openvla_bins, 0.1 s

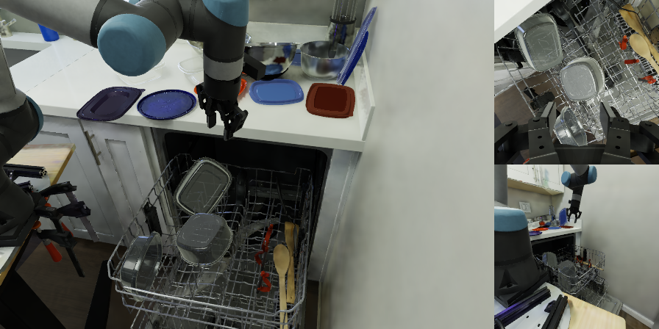R -63 -86 731, -11 63 77, 72 58 -38, 45. Camera 521, -1 -76 -65

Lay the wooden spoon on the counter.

128 128 129 128 128 128 136
